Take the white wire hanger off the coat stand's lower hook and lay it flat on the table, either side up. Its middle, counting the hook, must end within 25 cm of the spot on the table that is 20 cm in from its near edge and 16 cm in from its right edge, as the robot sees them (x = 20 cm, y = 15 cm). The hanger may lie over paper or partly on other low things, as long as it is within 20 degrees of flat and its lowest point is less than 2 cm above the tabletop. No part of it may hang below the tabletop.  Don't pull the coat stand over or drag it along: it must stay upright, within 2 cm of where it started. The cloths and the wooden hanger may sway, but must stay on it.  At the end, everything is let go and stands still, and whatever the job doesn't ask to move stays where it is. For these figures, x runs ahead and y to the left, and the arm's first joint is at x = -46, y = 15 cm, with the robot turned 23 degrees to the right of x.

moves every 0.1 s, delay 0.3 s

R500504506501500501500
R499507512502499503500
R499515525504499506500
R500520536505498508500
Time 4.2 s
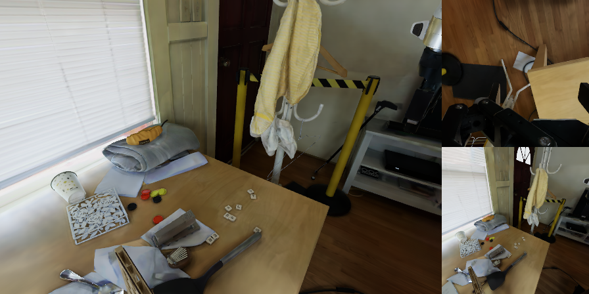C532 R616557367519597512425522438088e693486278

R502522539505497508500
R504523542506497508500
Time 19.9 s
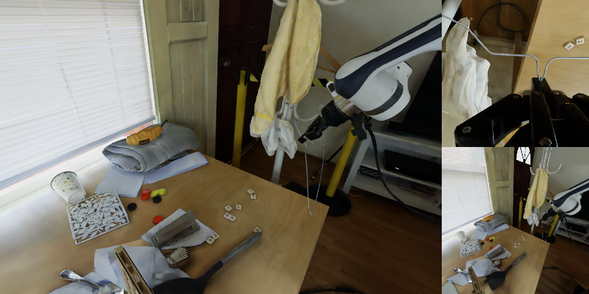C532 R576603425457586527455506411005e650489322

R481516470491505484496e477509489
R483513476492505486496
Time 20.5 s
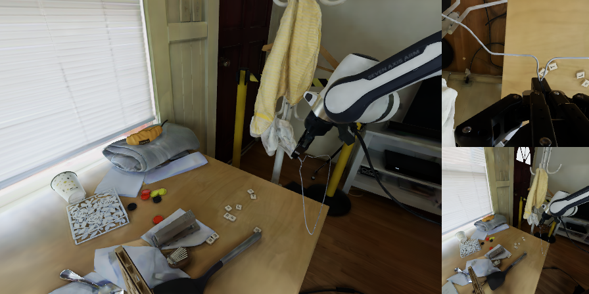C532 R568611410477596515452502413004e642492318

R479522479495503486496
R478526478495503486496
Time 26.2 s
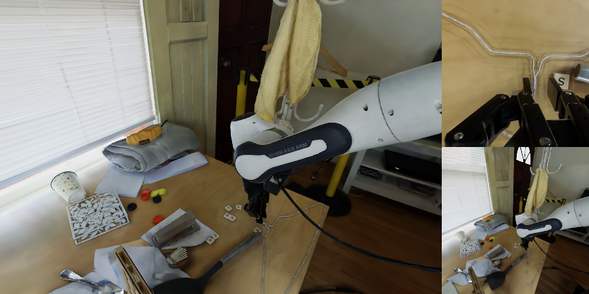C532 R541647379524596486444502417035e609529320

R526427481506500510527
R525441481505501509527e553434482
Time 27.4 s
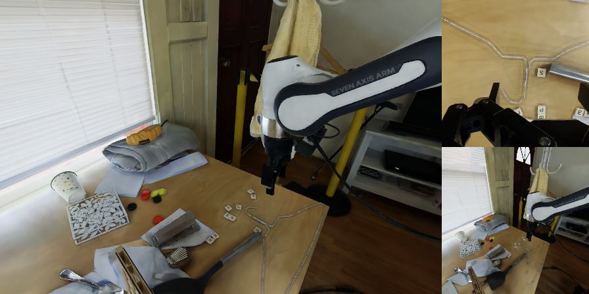C532 R547614375511599494444501417088e628501312

R502497501
R501498502
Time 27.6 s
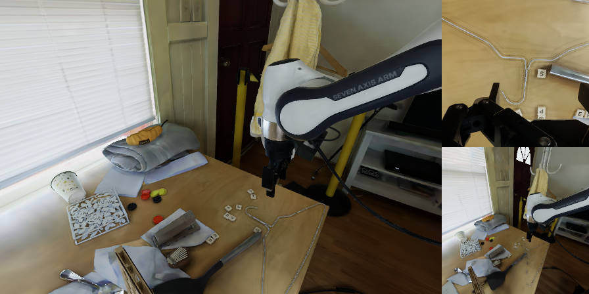C532 R547615374511599494445501417088e628501312

hold
hold
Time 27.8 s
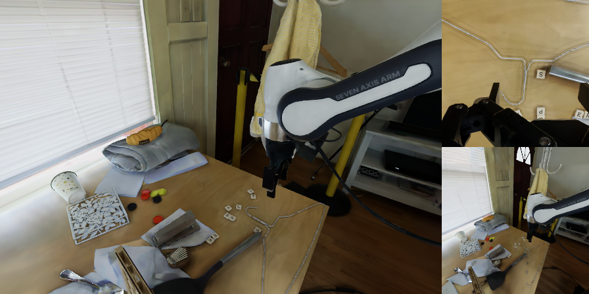C532 R548615374510599494444501417088e629500311

hold
hold
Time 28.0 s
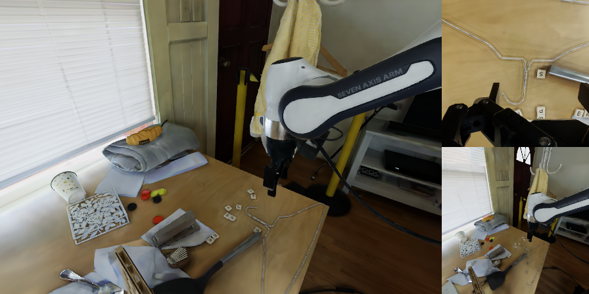C532 R548614374510599494444501417088e629500311

hold
hold
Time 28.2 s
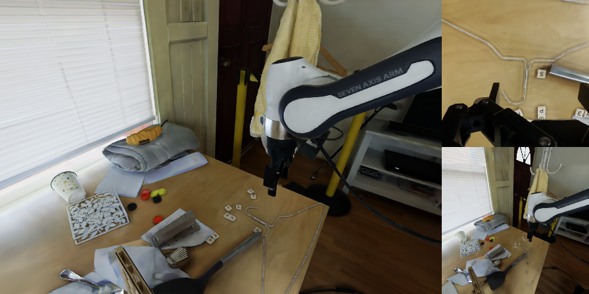C532 R548614374510599494444501417088e629500311

hold
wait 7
R498499501
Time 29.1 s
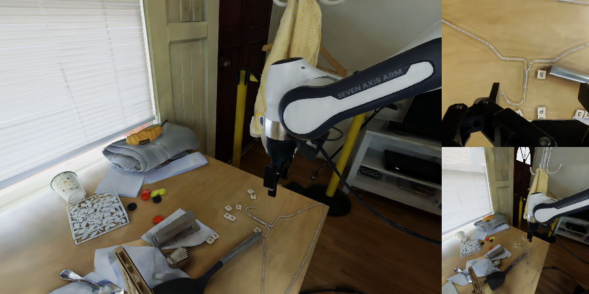C532 R548615374511599494444501417088e629500311

R498499501
R498499501
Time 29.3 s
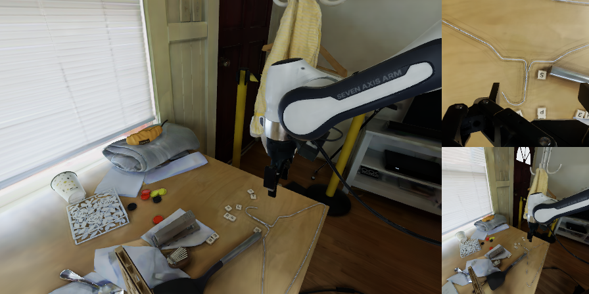C532 R548614374511599494444501417088e629500311

R498499501
hold
hold
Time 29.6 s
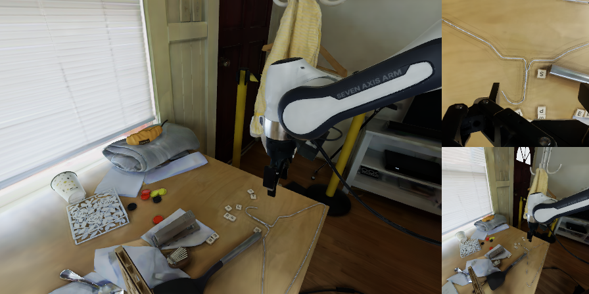C532 R548614374510599494444501417088e629500311

done
